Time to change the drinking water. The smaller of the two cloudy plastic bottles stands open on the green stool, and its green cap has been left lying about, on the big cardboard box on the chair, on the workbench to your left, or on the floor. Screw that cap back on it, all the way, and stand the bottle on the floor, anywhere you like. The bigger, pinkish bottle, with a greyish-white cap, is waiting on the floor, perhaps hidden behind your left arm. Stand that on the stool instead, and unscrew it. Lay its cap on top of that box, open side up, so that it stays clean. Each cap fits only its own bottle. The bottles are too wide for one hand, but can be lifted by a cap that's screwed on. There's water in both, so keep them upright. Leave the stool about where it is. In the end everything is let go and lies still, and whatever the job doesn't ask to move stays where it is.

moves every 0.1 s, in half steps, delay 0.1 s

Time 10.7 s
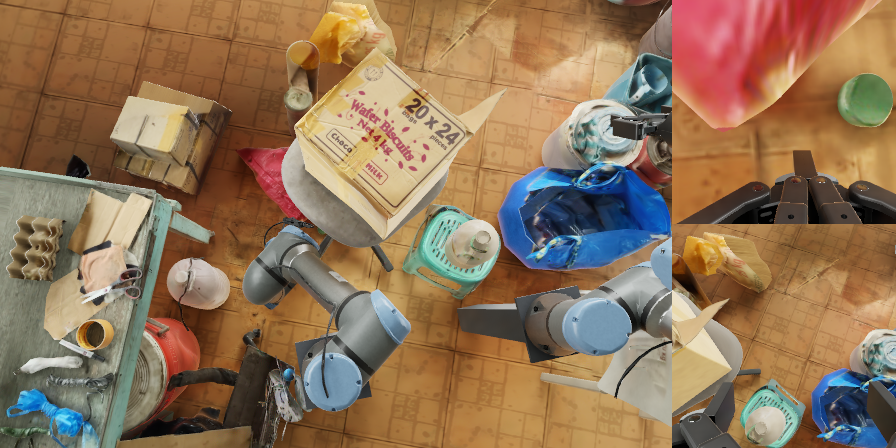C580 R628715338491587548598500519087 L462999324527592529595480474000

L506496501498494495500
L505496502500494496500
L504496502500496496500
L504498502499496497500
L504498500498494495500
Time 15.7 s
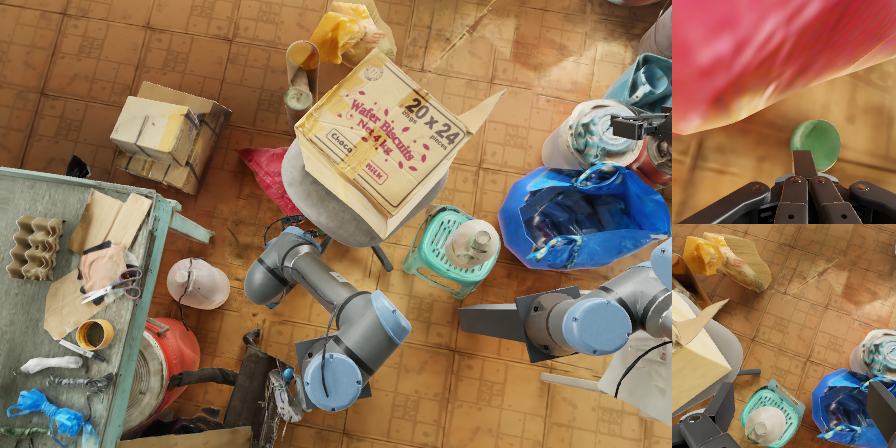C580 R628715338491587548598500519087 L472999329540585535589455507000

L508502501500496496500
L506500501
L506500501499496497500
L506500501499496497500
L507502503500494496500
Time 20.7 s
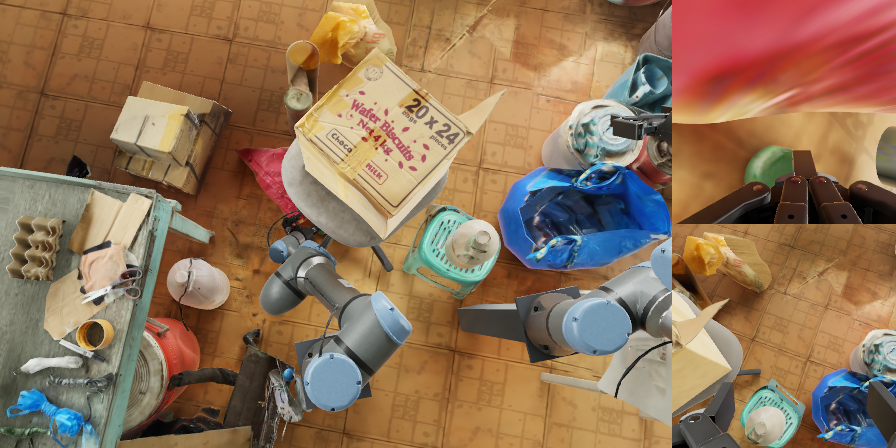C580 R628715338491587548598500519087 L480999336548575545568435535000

L503508497
L503506499
L503508499
L503506497
L503508497
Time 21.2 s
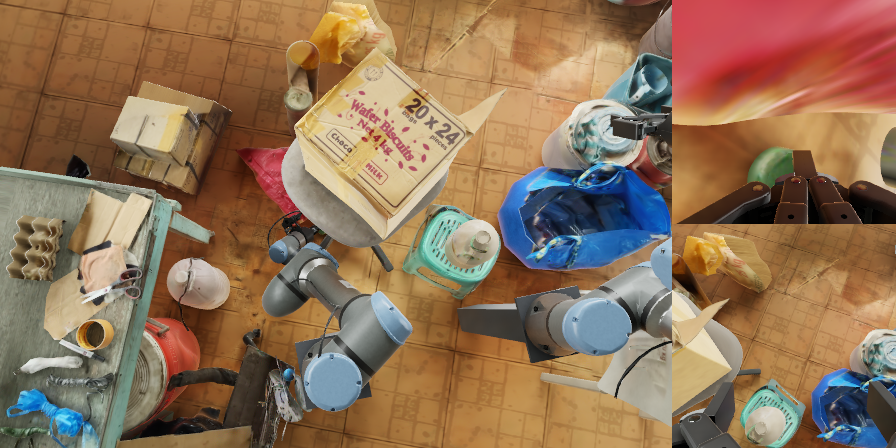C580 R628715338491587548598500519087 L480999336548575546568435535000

L503506497
L500500500
L500500500
L500498500
hold
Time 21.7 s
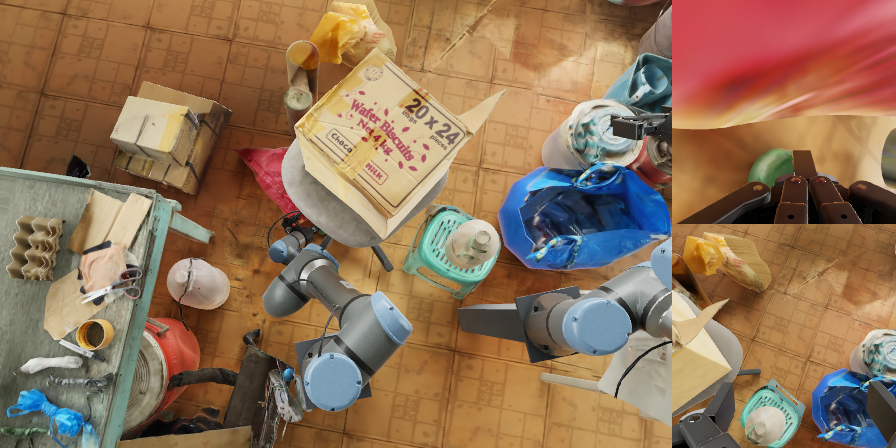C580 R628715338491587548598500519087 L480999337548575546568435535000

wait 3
L498500499
L498502499
L496502498
L497502497
L499502493
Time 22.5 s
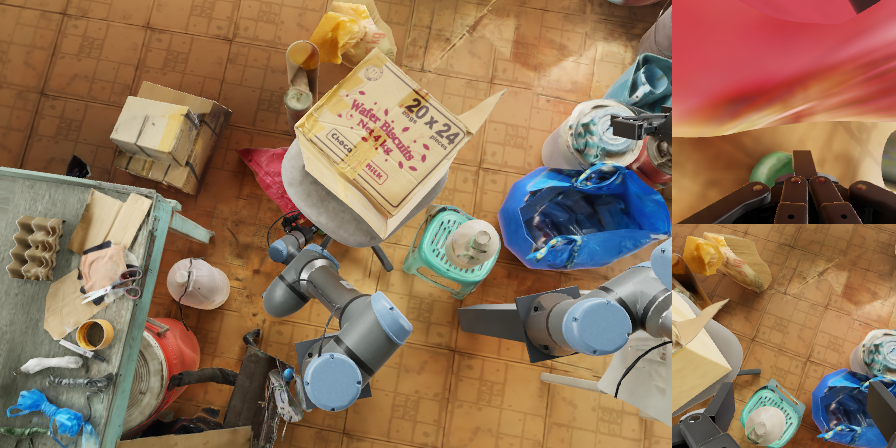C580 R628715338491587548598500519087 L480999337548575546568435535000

L499502493
L498502495
L496502494
L496502494
L494502493
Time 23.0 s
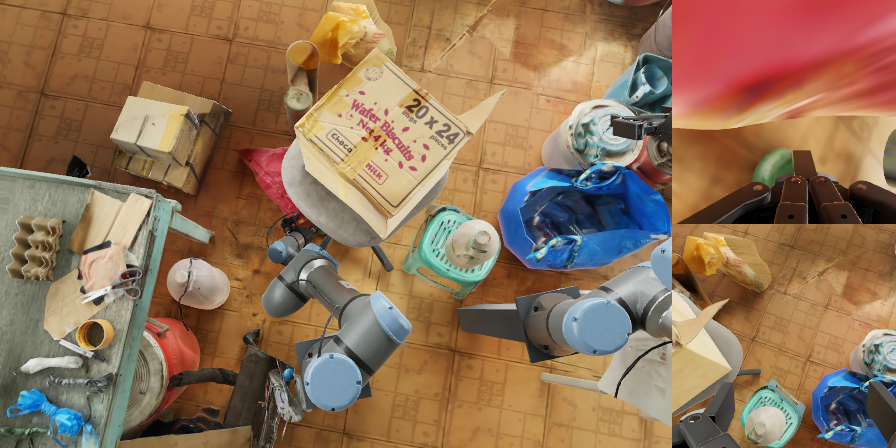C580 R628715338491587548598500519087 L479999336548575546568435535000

L495502496
L493502495
L494502493
L494502493
L494502493
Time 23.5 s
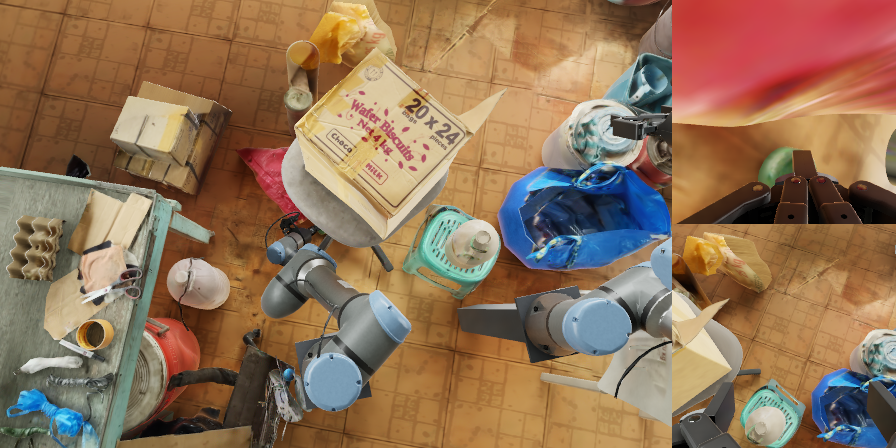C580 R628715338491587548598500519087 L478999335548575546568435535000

L495502496
L497500497
hold
hold
hold
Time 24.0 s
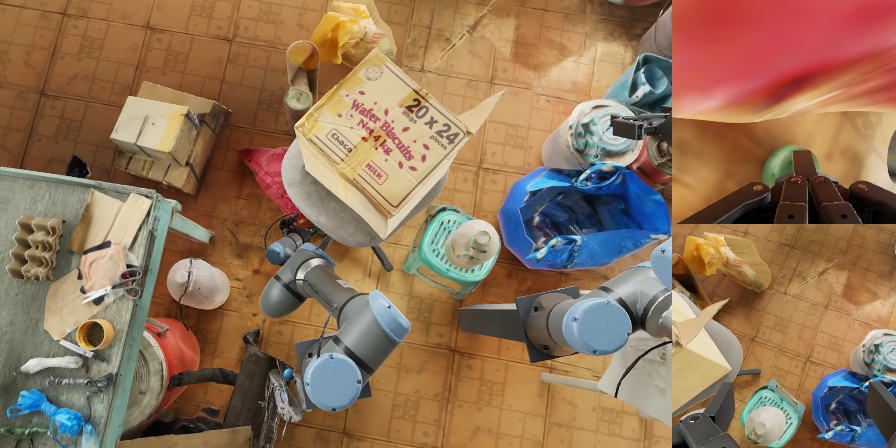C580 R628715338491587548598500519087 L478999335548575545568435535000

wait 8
L510498502496496498500
L530496507490490498500
L547492512484484497500
L545492511484484497500
L523494508492492499500
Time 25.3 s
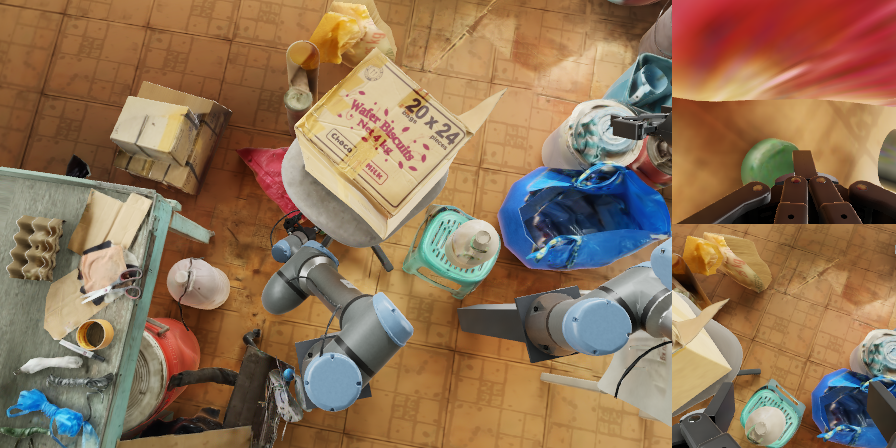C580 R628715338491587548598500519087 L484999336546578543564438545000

L507498503
hold
hold
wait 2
L505506504
L516518509
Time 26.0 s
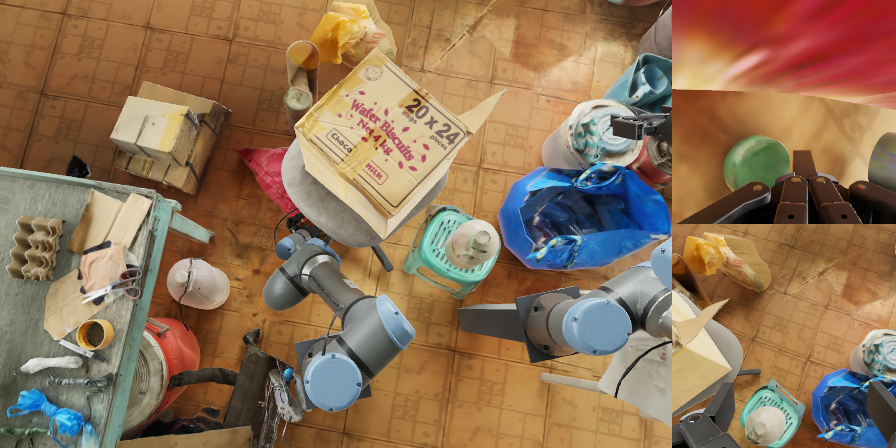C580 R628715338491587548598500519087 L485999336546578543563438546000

L519522511
L515516505
L507510494
L505510489
L501512494
